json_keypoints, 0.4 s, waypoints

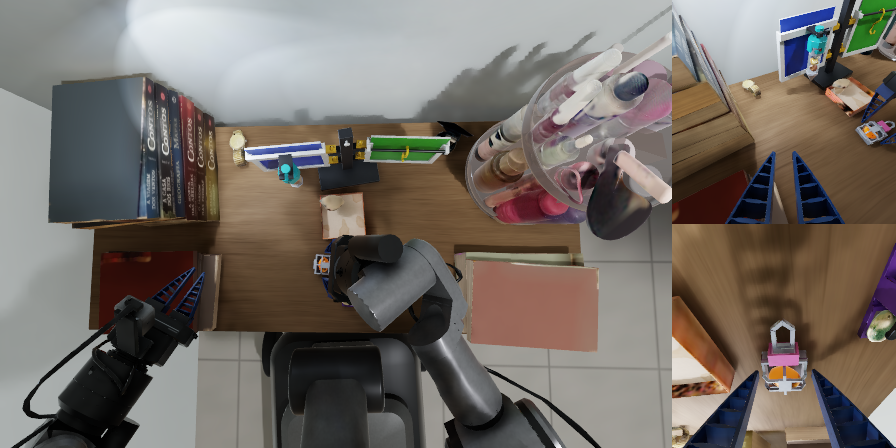R 283 15 23, 5 39 -92, -99 14 1, 53. L 280 237 148, 76 -41 -50, -47 -88 0, 16. Camera 319 -39 700, 7 4 -100, -5 -100 -5
{"right": {"points": [277.5, -31.6, 133.8, 319.2, 10.2, 23.1, 247.0, 20.0, 23.6]}, "left": {"points": [188.5, 285.6, 208.2, 271.8, 221.0, 148.1, 288.7, 252.9, 148.1]}}

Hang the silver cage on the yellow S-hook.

{"right": {"points": [277.2, -29.1, 126.3, 298.3, 13.5, 15.0, 267.3, 17.6, 15.1]}, "left": {"points": [188.5, 285.5, 208.3, 271.7, 220.9, 148.1, 288.7, 253.0, 148.1]}}
